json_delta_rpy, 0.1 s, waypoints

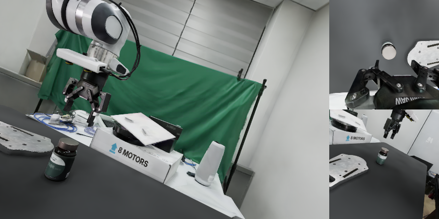R 589 -15 192, -1 1 -100, 5 100 1, 88. Camera 82 -362 327, 98 21 -2, 20 -90 38

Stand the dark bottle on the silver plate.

{"arm": {"position": {"x": 8.2, "y": -7.7, "z": -6.9}, "rotation": {"roll": -0.4, "pitch": -0.6, "yaw": 0.9}}}
